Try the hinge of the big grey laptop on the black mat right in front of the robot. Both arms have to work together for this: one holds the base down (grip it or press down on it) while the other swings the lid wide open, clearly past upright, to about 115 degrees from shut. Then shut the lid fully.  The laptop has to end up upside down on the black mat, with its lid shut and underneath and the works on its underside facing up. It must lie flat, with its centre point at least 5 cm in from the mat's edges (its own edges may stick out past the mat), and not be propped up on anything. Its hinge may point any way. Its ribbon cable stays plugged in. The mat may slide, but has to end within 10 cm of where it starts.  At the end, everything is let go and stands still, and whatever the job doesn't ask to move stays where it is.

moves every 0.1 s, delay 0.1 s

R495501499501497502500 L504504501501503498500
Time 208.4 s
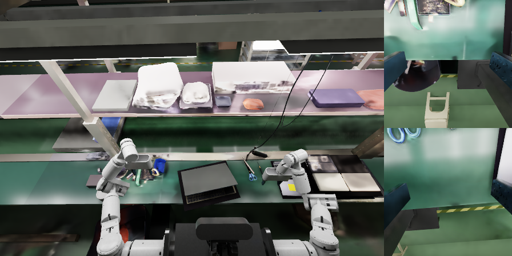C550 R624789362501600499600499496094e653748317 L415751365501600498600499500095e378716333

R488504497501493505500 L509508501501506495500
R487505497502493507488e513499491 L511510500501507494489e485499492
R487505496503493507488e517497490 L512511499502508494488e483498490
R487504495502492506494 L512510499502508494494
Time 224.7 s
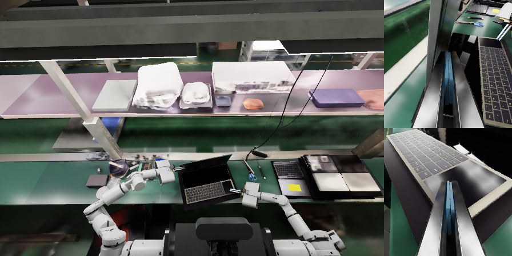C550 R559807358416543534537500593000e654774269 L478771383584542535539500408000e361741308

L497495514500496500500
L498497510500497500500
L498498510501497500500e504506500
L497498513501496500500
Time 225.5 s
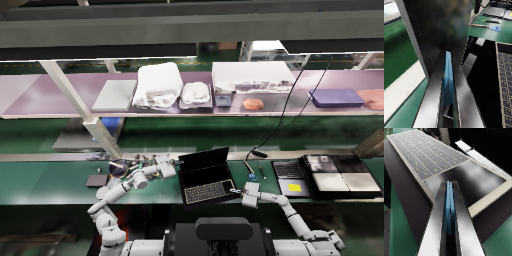C550 R559807358416543534537500593000e654774269 L476769394579542545549500413000e364744310

L498500513500496500500
L498501514501496500500
L498501512501496500500
L497501510500497500500
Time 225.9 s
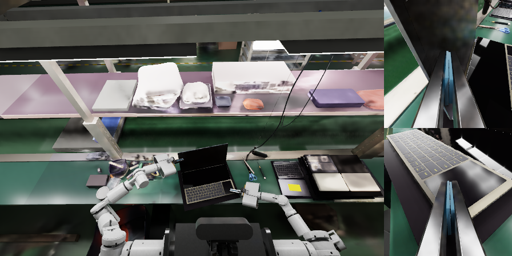C550 R559807358416543534537500593000e654774269 L475769399577541549554500416000e366746310

L498500506e499496503
L499500506500498500500
L499501507
L499502507500498500500
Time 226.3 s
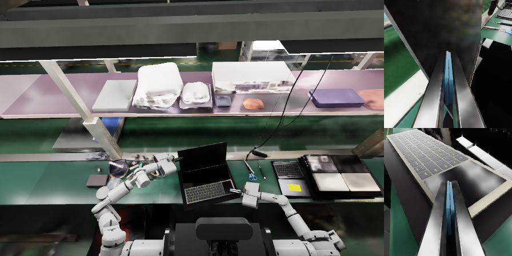C550 R559807358416543534537500593000e654774269 L474769403575541552557500418000e367746311

L499502507
L498501506501498500500
L499501505
L499501505500498500500e500498502
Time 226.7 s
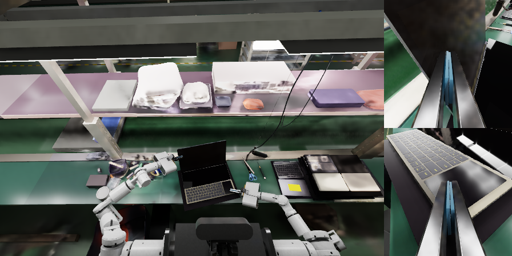C550 R559807358416543534537500593000e654774269 L474770406573541554559500419000e369747311

L499502504
L499501504
L499501504500499500500
L500501503
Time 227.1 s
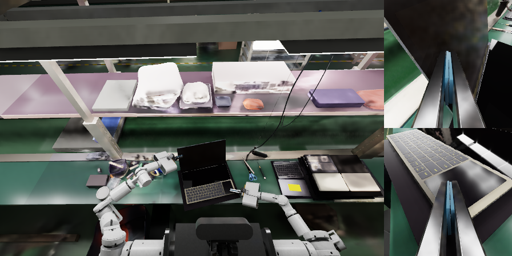C550 R559807358416543534537500593000e654774269 L473770407573541555561500421000e369747312

L499500503
L499501503500499500500
L500501502
L500500502
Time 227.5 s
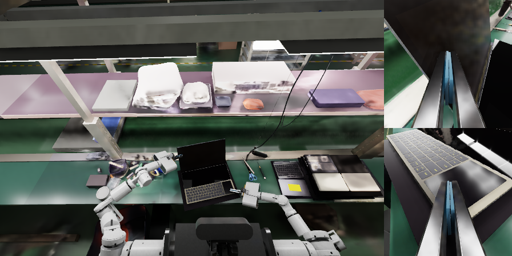C550 R559807358416543534537500593000e654774269 L473770409572541556562500421000e370747312

L499500502
L499501502500499500500
L500501502
L500501503
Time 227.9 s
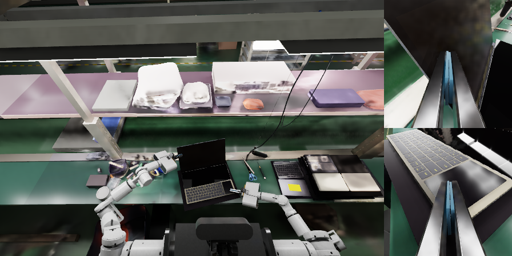C550 R559807358416543534537500593000e654774269 L473771410571541557562500422000e370747312

L499501503500499500500
L499501502
L500500502
L500500502500499500500
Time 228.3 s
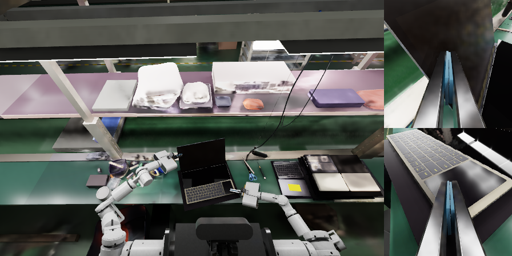C550 R559807358416543534537500593000e654774269 L472771411571541558563500423000e371748312

hold
Le497496501
Le497495502
hold
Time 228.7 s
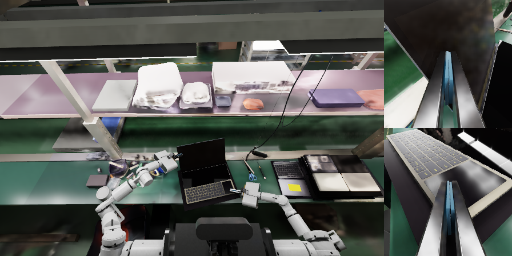C550 R559807358416543534537500593000e654774269 L472771411570541558564500423000e371748313

hold
hold
L495502498
L491504495
L489504494500499500500
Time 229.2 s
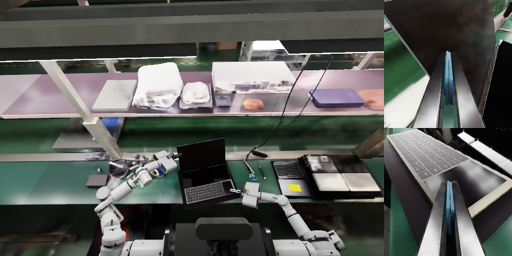C550 R559807358416543534537500593000e654774269 L471771411570541559564500423000e370747312

L488504494
L488505493500498500500
L490505494
L490507496
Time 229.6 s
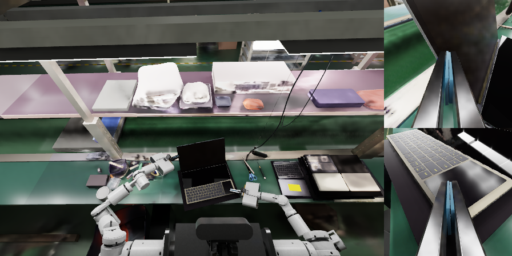C550 R559807358416543534537500593000e654774269 L466773408569541560566500425000e366748308

L489508497
L489508497500499500500
L494505499
L497506503
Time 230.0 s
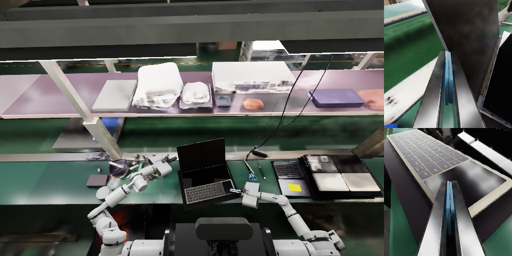C550 R559807358416543534537500593000e654774269 L462777407568541561566500425000e363748305

L497509507e497492506
L497511508e498492507
L497509507
L498509507
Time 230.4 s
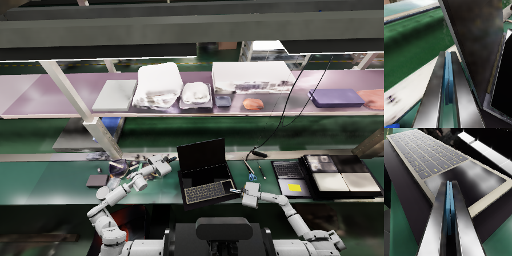C550 R559807358416543534537500593000e654774269 L461780409568541561566500425000e363746306

L498510507
L498510508
L498509507
L504506505
